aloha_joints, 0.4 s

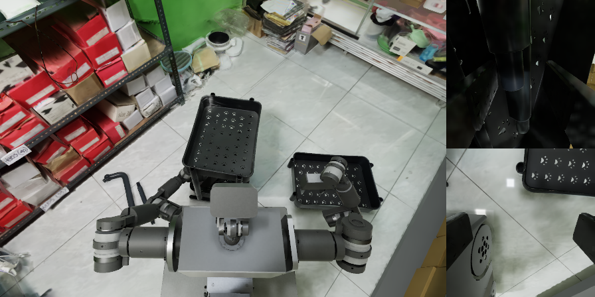R joints 136 -68 61 115 57 -136 -126, 298 -400 328, 1 2 -100, 4 -100 -2, 86. L joints -116 -107 110 -30 -62 34 1, 482 29 67, 29 -76 -58, 20 -55 81, 39. Camera -131 18 1430, 52 1 -86, 2 -100 0
[-2.025, -1.869, 1.922, -0.529, -1.084, 0.598, 0.021, 0.46, 2.368, -1.193, 1.069, 2.011, 0.994, -2.369, -2.206, 1.00]

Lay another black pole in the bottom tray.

[-1.952, -1.831, 1.953, -0.700, -1.041, 0.685, -0.057, 0.46, 2.368, -1.193, 1.069, 2.011, 0.994, -2.369, -2.206, 1.00]
